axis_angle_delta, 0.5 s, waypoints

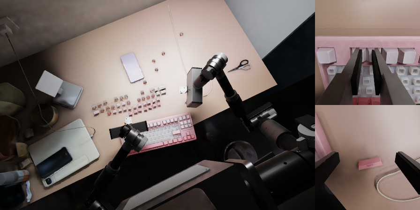R 361 -261 84, 6 10 -99, 89 -46 0, 64. L 331 45 47, 14 -3 -99, -21 -98 0, 10. Camera 178 -16 1042, 20 -10 -97, -42 -91 0

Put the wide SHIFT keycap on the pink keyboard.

right position: -0.7 -1.6 -3.5; rotation: -0.35 0.16 0.92 10.1; gripper: 6.5
left position: 0.0 0.0 0.0; rotation: -0.47 0.77 0.43 0.1; gripper: 1.0
